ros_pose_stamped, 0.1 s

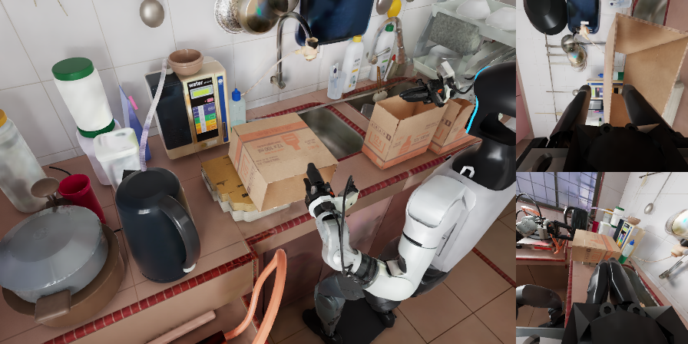R 264 -129 293, 49 87 -7, 85 -45 29, 0. L 257 207 189, 91 -42 1, -1 -3 -100, 46. Camera -125 648 747, 58 -43 -69, -59 -81 0
right_pose: {position: {x: 0.2635, y: -0.1294, z: 0.2935}, orientation: {x: -0.570, y: -0.459, z: -0.632, w: 0.255}}
right_gripper: {position: 0.0000}
left_pose: {position: {x: 0.2570, y: 0.2074, z: 0.1892}, orientation: {x: -0.390, y: 0.588, z: -0.603, w: 0.373}}
left_gripper: {position: 0.0461}

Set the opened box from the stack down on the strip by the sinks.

right_pose: {position: {x: 0.2637, y: -0.1295, z: 0.2932}, orientation: {x: -0.570, y: -0.459, z: -0.632, w: 0.254}}
left_pose: {position: {x: 0.2700, y: 0.2045, z: 0.1870}, orientation: {x: -0.405, y: 0.579, z: -0.589, w: 0.391}}
left_gripper: {position: 0.0464}
